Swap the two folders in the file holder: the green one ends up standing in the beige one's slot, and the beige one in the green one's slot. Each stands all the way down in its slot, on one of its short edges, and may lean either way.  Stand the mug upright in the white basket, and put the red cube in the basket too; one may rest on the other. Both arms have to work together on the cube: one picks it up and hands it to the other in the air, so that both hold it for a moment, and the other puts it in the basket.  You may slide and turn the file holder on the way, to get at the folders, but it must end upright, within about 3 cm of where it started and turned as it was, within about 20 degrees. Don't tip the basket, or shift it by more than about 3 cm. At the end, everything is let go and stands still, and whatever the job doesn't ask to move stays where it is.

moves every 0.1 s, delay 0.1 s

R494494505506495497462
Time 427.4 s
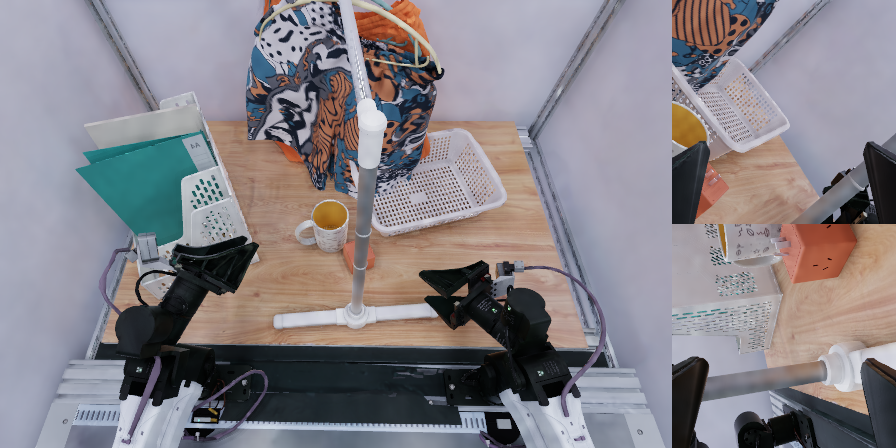C559 R545682317446531578526594480084 L459641322550470581543427447084

R488487511512491493462
R481485514517485489473
R477481515521481487500
R475478516523479486500
R475476517524478486500
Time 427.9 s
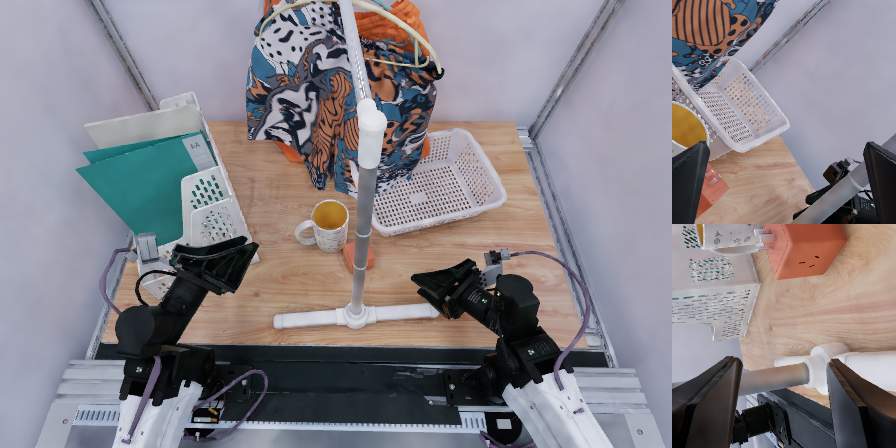C559 R541685320441536572538591485046 L459641322550470581543427447084

R474476517524477486500
R474479516523476486500
R475480515522476486500
R475481515522476486500
R477482514521476486500
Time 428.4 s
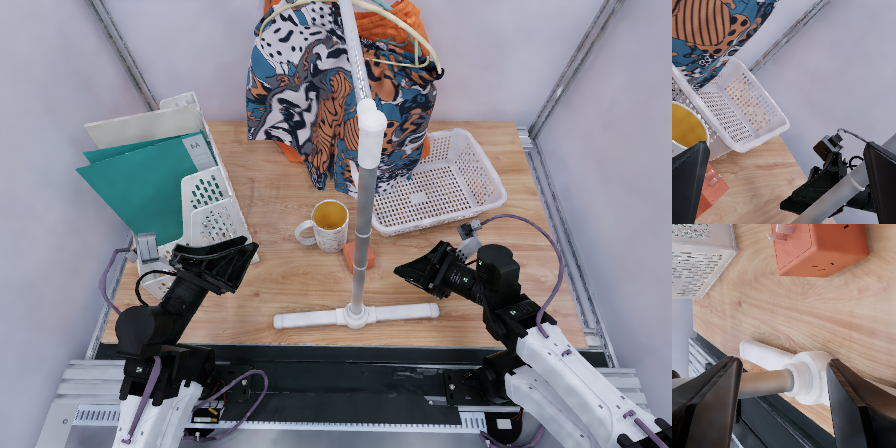C559 R533684325431540560555583507046 L459641322550470581543427447084

R477484513521475486500
R478485513520475486500
R478489511518475485500
R480492509517475484500
R481494507515475484500
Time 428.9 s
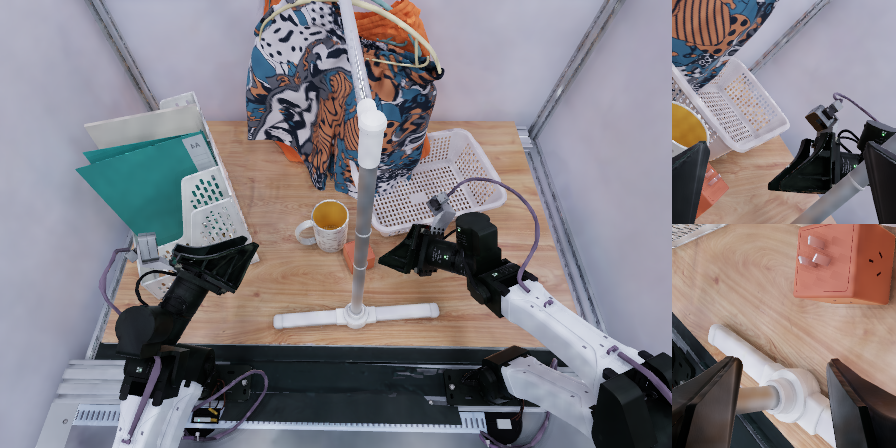C559 R525681332424544548563569536046 L459641322550470581543427447084

R482496507515475484500
R482497506514475484500
R482497506513475484500
R482497505513475484500
R483496506513475484500
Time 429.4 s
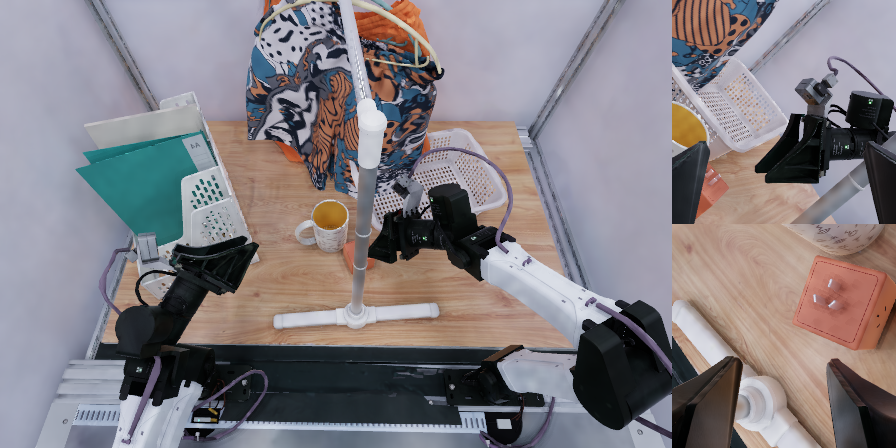C559 R517680338423553535562549561046 L459641322550470581543427447084

R483497505512475484500
R484498506512476484500
R485499506512476484500
R486499507512477483500
R487499508512477482500
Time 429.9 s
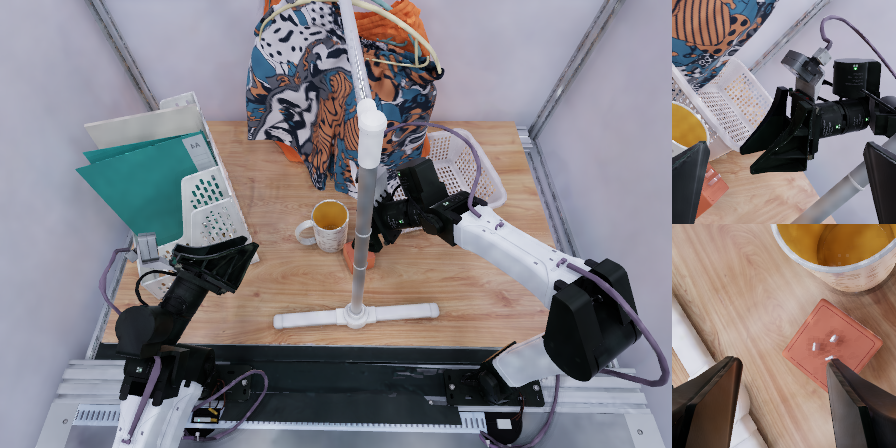C559 R509678343425563522549530582046 L459641322550470581543427447084

R485497510512478483500
R486497509511479484500
R492499504508484487500
R494500503506486489500
R495500502505488490500
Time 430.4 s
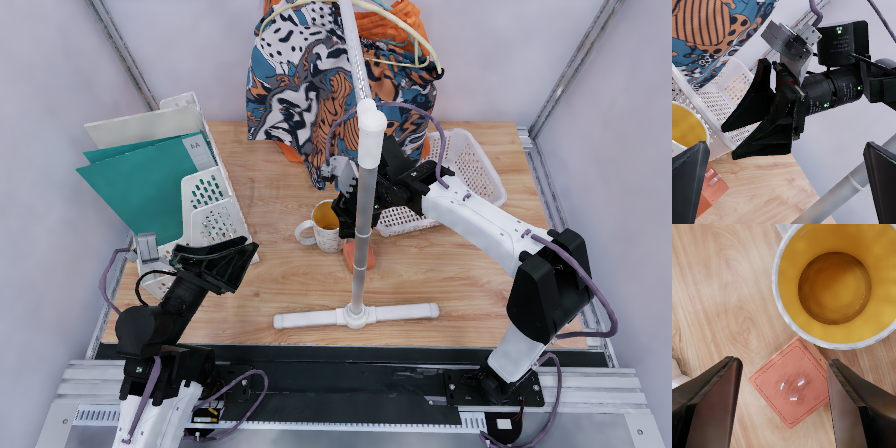C559 R501677349432572514532511594046 L459641322550470581543427447084

R495498502505489492500
R494497501504491494500
R496497499503493495500
R495496500503494497500
R494496501503495498500
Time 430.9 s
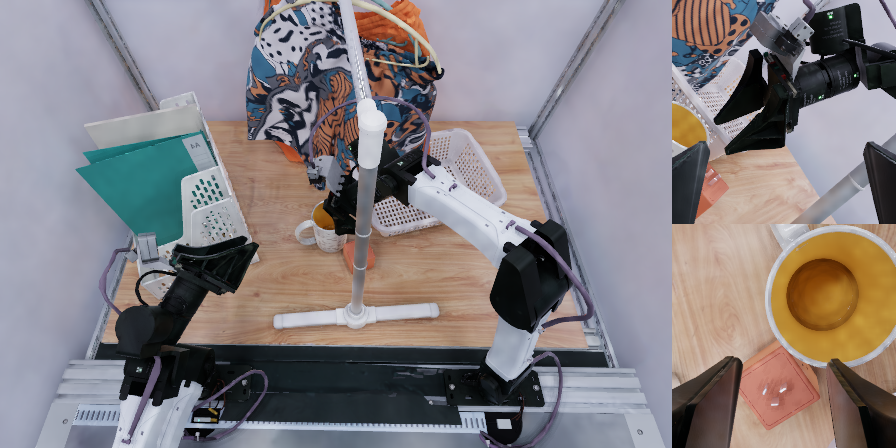C559 R499676351436576511523505597046 L459641322550470581543427447084

R494496501503495498500
R492495501503495498500
R494495500502496498500
R497497498501497499500
R499498497
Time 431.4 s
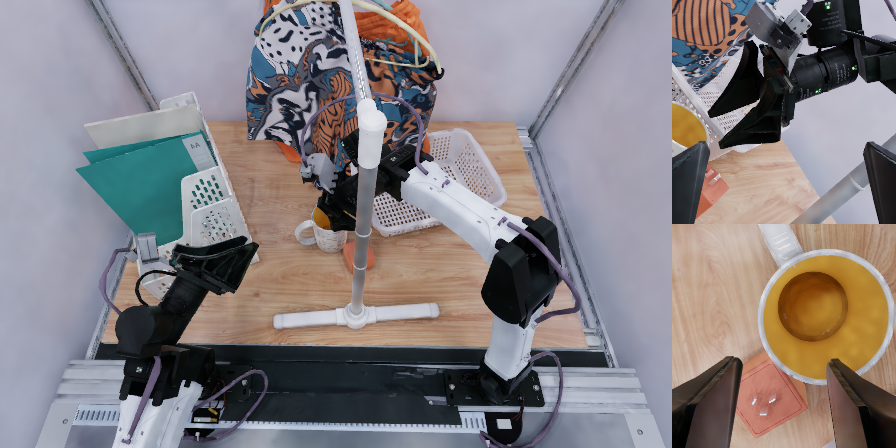C559 R496675353437577511520502598046 L459641322550470581543427447084

R500498497
R500498497
R500498497
R500498497
R499498498
R499498498
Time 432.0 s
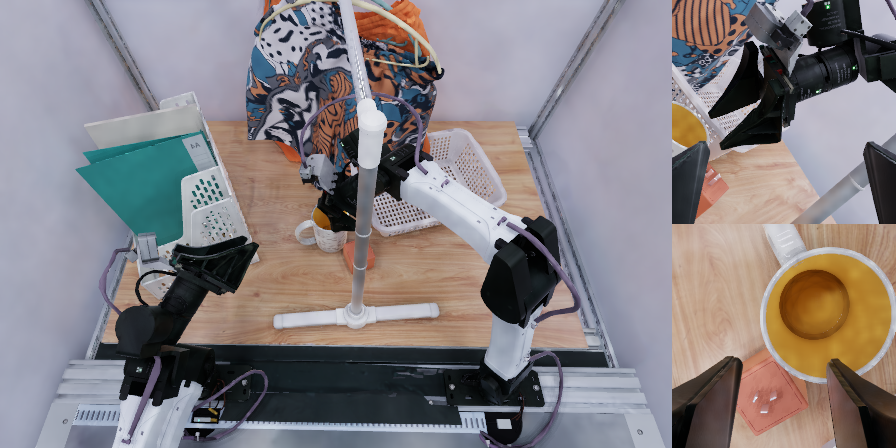C559 R497676352438577511519502598046 L459641322550470581543427447084

R499498499
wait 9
R489509500502500501500
R479520499503501502500
R479520499503501502500
R483529499
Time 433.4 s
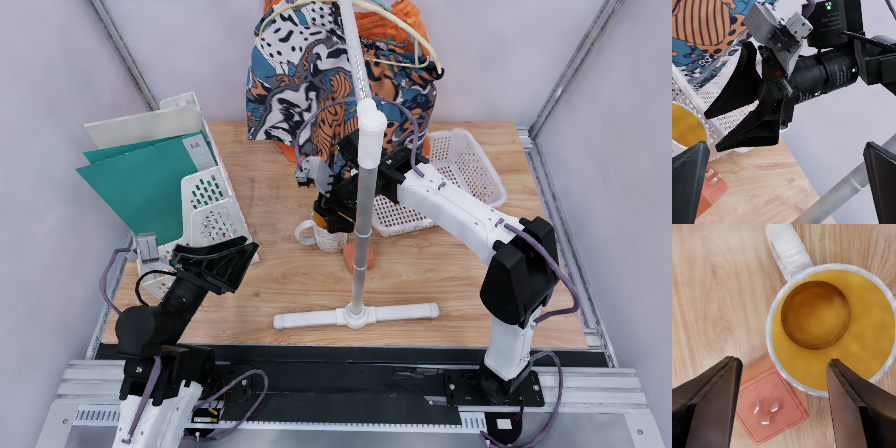C559 R493677351437577511517500599046 L459641322550470581543427447084

R488531503499503500500
R492533505499503499500
R493534503498502498500
R495528501498502498500
R497522500498502498500
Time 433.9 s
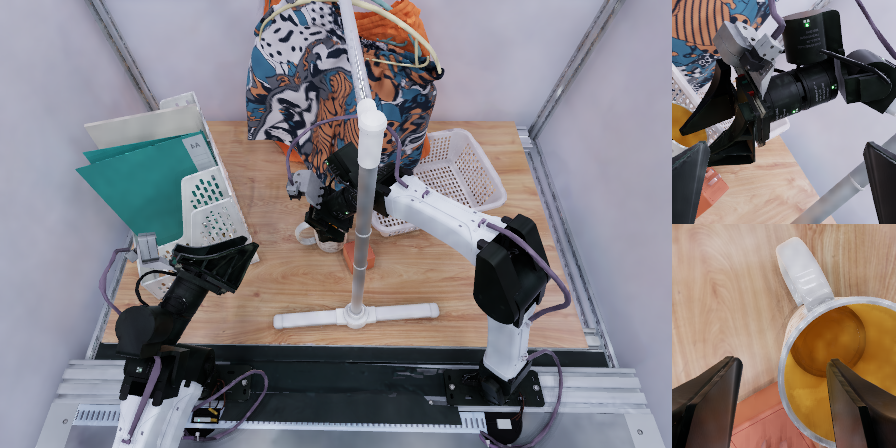C559 R489684351436576511516500599046 L459641322550470581543427447084

R499517501498502498500
R500515500498502498500
R501515500498502498500
R501513500498502498500
R501513500498502499500
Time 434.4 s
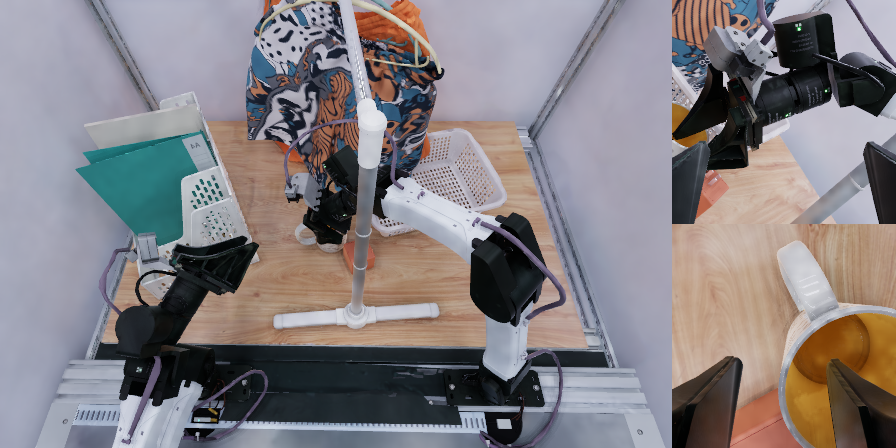C559 R488686351437577511516500599046 L459641322550470581543427447084

R501513500498502499500
R501512500498502498460
R501509500499501499460
R500504500500501499468
R501501498499500500493
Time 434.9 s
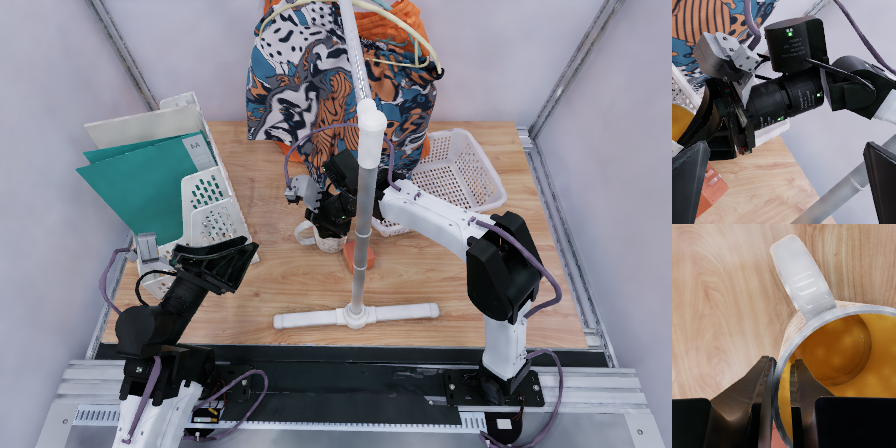C559 R488689351438577511518500598007 L459641322550470581543427447084

R501501497499500500494
R501501497499500500494
R506495492496500498494
R511488487494500495494
R512469486493500494494
R512451486493500494494
R505434493497499498494
R497422503503499503494
